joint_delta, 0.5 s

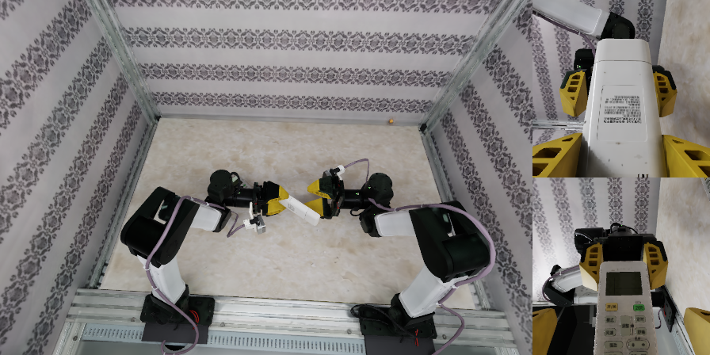R joints 16 103 35 68 -75 92, 287 -54 178, -1 100 0, -2 0 -100, 90. L joints -23 104 36 69 69 88, 278 18 174, -3 -100 -1, -2 1 -100, 53. Camera -88 45 872, 53 3 -85, 5 -100 -1

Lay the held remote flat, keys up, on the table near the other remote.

R504495495498506496501 L500502506498510498485
